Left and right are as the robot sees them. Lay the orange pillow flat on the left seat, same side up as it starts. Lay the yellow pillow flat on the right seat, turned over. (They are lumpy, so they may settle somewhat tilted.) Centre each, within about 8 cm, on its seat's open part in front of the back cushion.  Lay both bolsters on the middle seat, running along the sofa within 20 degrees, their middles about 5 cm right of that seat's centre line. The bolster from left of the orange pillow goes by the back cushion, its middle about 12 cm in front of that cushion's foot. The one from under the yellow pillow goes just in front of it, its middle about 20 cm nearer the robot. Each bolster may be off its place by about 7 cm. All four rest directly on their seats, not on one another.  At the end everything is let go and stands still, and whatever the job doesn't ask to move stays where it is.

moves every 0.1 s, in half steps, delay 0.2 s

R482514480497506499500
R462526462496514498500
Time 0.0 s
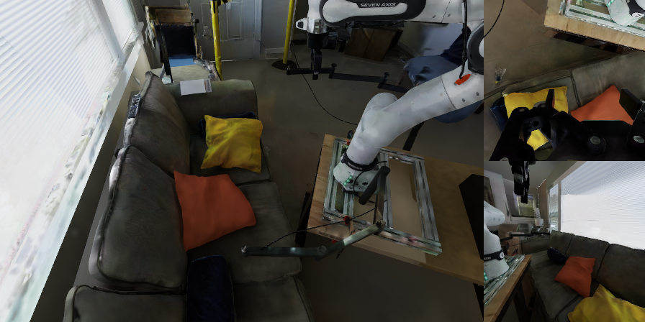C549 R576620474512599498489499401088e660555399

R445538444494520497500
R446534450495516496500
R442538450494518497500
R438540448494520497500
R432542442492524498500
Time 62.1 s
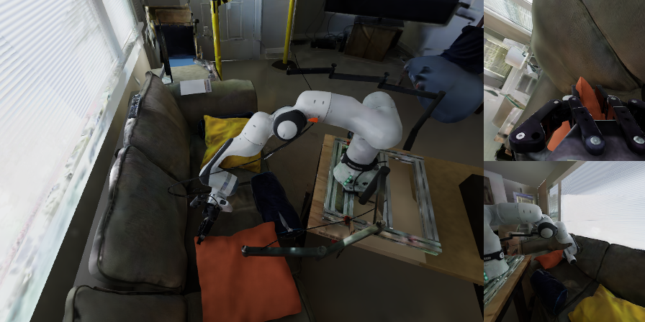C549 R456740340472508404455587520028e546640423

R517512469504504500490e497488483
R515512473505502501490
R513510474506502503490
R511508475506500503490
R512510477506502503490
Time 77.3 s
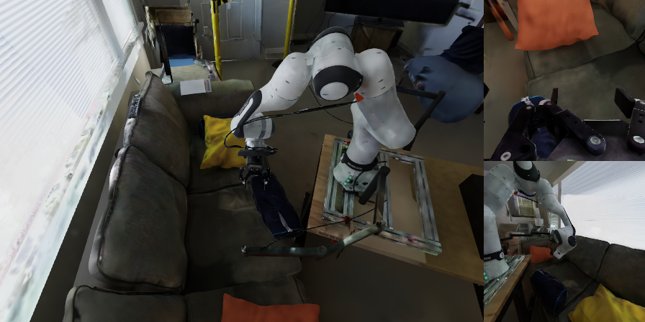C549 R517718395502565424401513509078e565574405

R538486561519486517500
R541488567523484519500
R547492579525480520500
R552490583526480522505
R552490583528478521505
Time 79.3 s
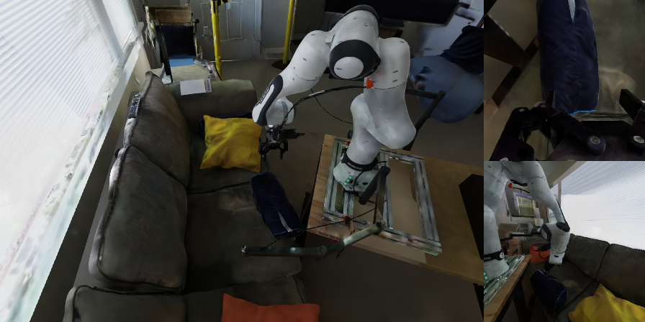C549 R541720442502593464403492475088e577562411

R512488514505494509500
R509486508502496508500
R507486505502496508500
R505486504502496508500
R505486504502496508500
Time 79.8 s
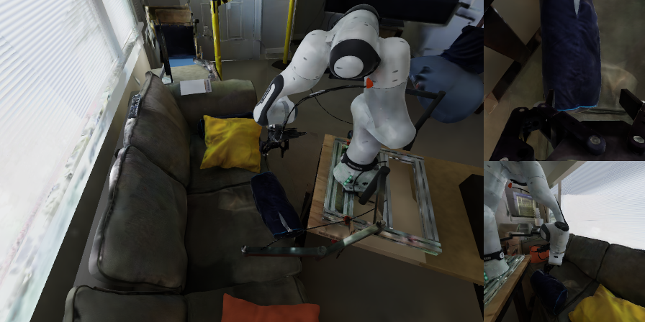C549 R542720445501594467404492473088e578562411

R506486503502496508500
R505488501501498506500
R504490500
R502494499
hold
hold
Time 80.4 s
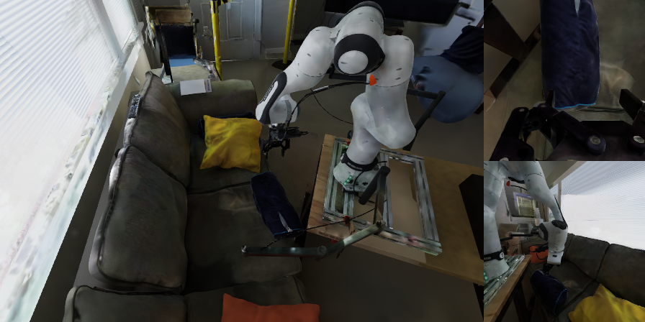C549 R543719445499595468405489471088e580560412

R498504501
R498506501
R498506501
R499506503
R499504503
R500504504
R500504504
R499504503
R499504503
R498504504
R497502502
hold
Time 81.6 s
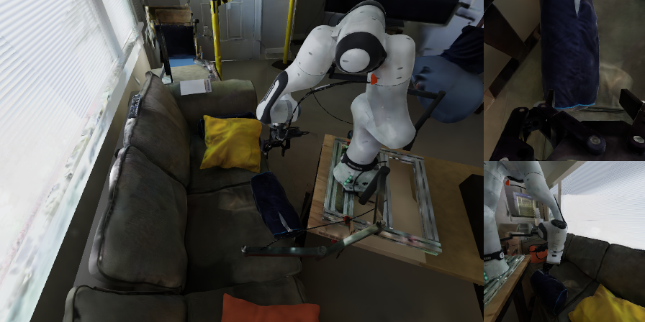C549 R543718445499595468405489471088e581560413

hold
hold
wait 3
R501524481
R503550466
R505572453
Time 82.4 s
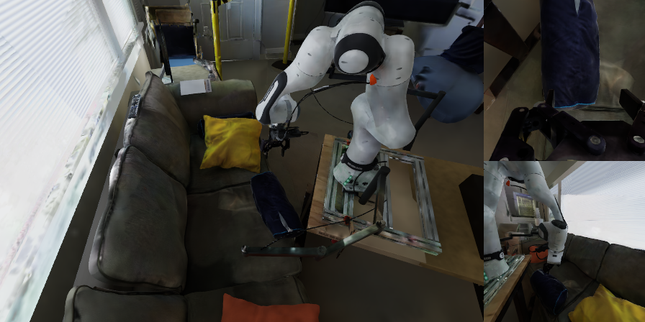C549 R542719445499595468405489471088e580561412

R507564468
R509570472503498501495
R505574472503498501495
R502580467
R501564478
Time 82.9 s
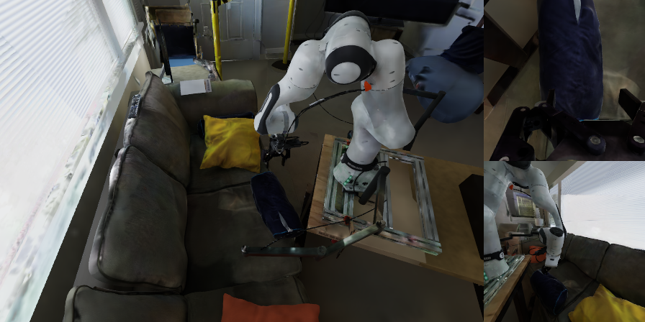C549 R544729436500594466404490472084e573566409

R503568477
R501572474505500504500
R502580467
R502564480
R504568479
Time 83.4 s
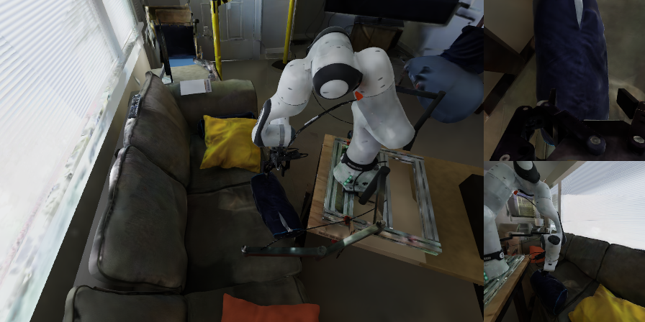C549 R544741428500594466404490473082e564575405

R501572478
R499576475e458566494
R500584477e456574495
R499584482
R498576489
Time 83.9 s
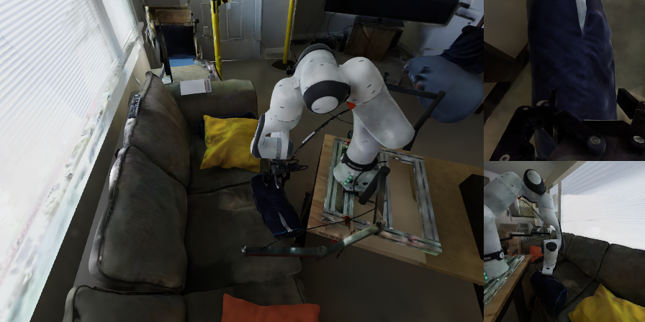C549 R545753420500594466404490473082e557585402

R497558499
R497548502
R496540505
R496534505
R498530504
